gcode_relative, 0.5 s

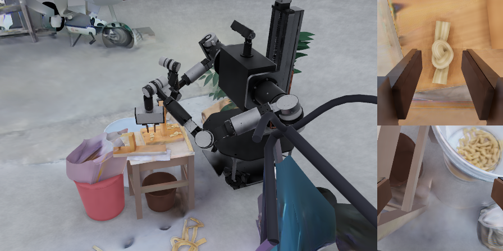R 459 -131 483, 40 14 -90, 15 -98 -9, 74. L 567 69 525, -8 -30 -95, -97 26 0, 29. Camera 868 1477 1529, -28 -78 -56, -94 34 0

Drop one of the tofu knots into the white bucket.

T1 G91 G1 X-32.8 Y98.7 Z55.4 A-3.1 B-9.9 C2.5 S74.0
T2 G91 G1 X0.0 Y0.0 Z0.0 A0.0 B0.0 C0.0 S30.4
